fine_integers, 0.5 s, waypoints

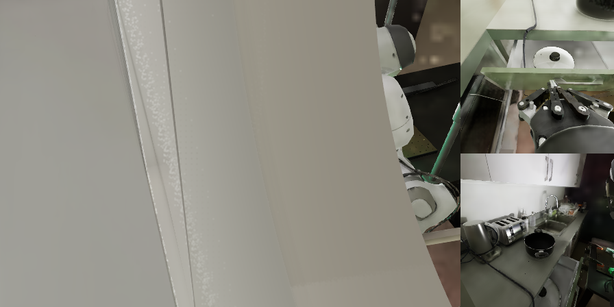R 198 428 -25, 74 -4 -67, -5 -100 1, 0. Camera 782 1022 1162, -24 -67 -70, -94 33 0
19813,42818,-2525,28500,-650,12585,0

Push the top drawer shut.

21469,42958,-9025,28471,-651,12638,22
